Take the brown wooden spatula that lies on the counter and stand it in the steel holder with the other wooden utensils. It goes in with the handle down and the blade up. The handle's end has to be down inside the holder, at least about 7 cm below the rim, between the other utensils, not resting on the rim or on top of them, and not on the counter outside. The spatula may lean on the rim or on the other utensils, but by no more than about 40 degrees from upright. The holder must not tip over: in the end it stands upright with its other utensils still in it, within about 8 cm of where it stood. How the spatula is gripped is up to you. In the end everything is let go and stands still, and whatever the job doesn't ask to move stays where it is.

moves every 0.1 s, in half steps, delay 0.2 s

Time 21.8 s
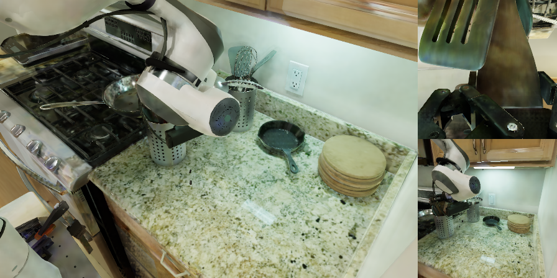C541 R466608424452534581414500449072e415510327

hold
hold
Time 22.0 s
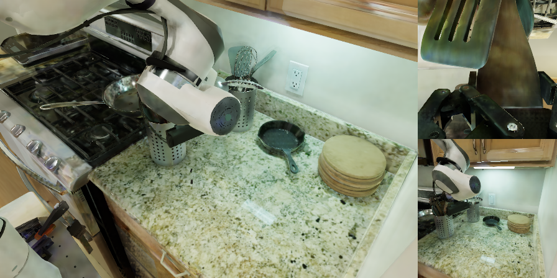C541 R466608424452534581414501449072e415510327

R499500498501500502516
R499500498501500502516
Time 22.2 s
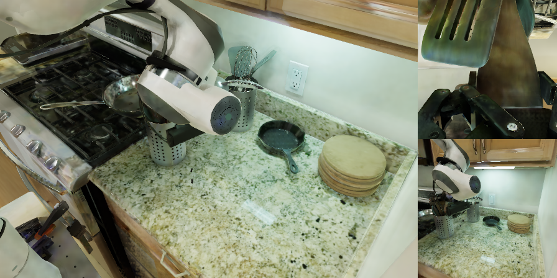C541 R466608424452534581414501449072e415510327

R499500498501500502517
R499498498501500502510
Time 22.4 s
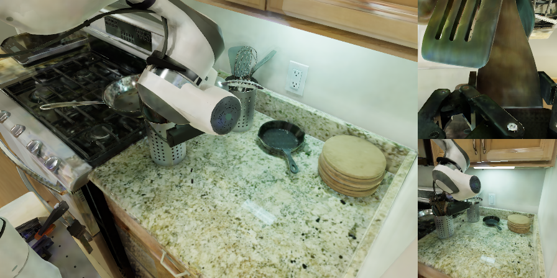C541 R466608424452534581414501449075e415510327

R497498499
hold
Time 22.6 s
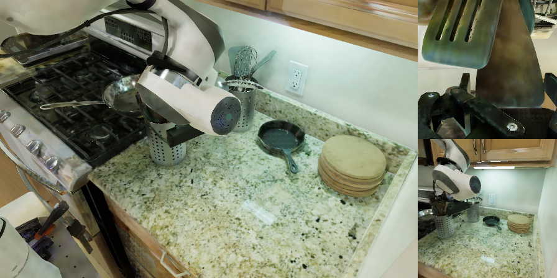C541 R467608424452534581414501449086e415510327

hold
hold
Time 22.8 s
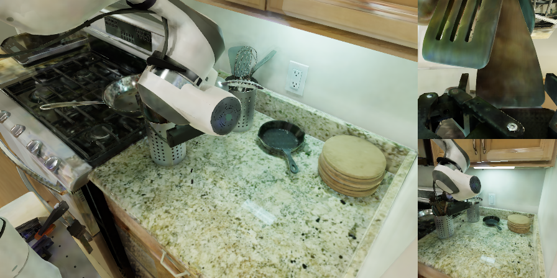C541 R467608424452534581414501449088e415510327

hold
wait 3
R508490486
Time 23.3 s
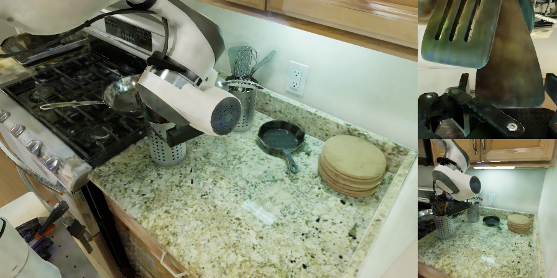C541 R466608424452534581414501449088e415510328

R516480473
R529460451
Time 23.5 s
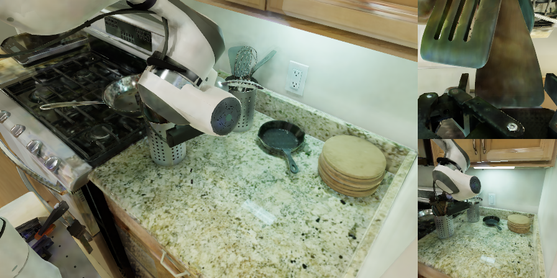C541 R466608424452534581414500449088e415510327

R537444433
R541430421
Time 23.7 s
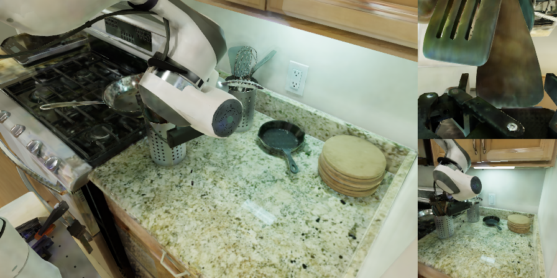C541 R468607423452533581414500449088e416510327

R542420416
R531428427
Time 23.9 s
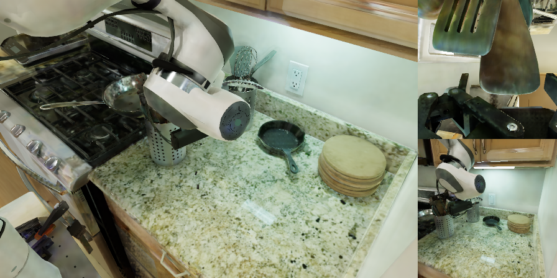C541 R471603419452532582414500449088e415510326

R521440441495498498500
R507464461493496498500
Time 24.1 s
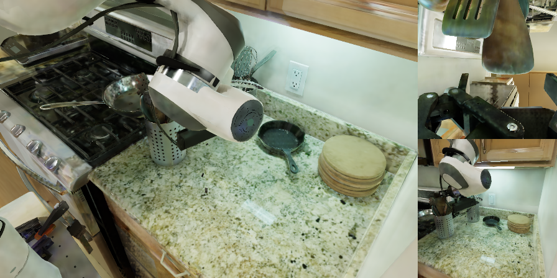C541 R475598413452531582414501450088e414509323

R498482477494496500500
R493494488494496500500
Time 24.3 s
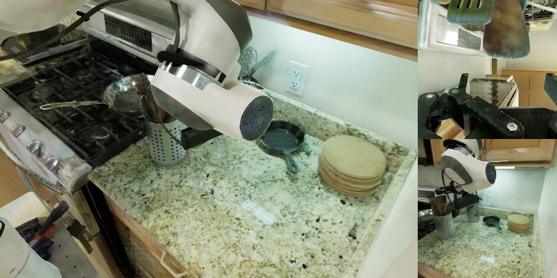C541 R477593409453531582413501450088e413509321

R492498490494496500500
R494500489493498498500
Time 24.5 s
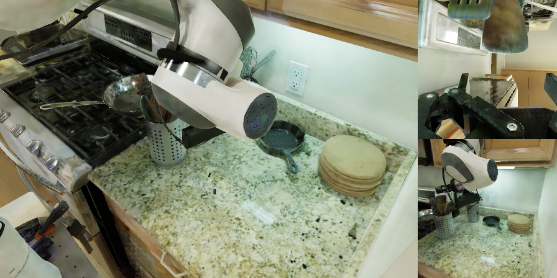C541 R478592408452531582414501450088e412509321

R494500489493498498500
R495498493
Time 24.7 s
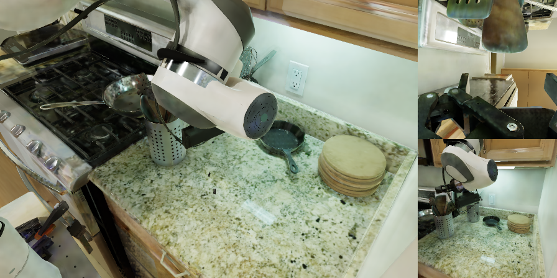C541 R477592408452531582414501449088e412509321

R498496494
R499496496
